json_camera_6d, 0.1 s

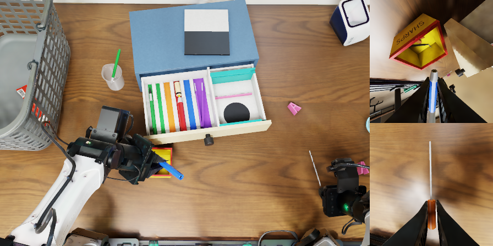R 361 180 853, -17 -4 98, 98 -7 17, 14. L -59 98 811, 63 19 76, 40 -91 -10, 14. Camera 898, 0 -33 -94
{"right": {"position": [0.361, 0.180, 0.853], "rotation": [-0.063, -0.997, -0.052, 0.983, -0.071, 0.167], "gripper": 0.014}, "left": {"position": [-0.059, 0.098, 0.811], "rotation": [-0.671, -0.360, 0.648, 0.397, -0.913, -0.096], "gripper": 0.014}}

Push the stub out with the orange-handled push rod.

{"right": {"position": [0.311, 0.151, 0.807], "rotation": [-0.069, -0.995, -0.076, 0.937, -0.091, 0.338], "gripper": 0.000}, "left": {"position": [-0.054, 0.106, 0.810], "rotation": [-0.620, -0.356, 0.699, 0.405, -0.908, -0.103], "gripper": 0.000}}
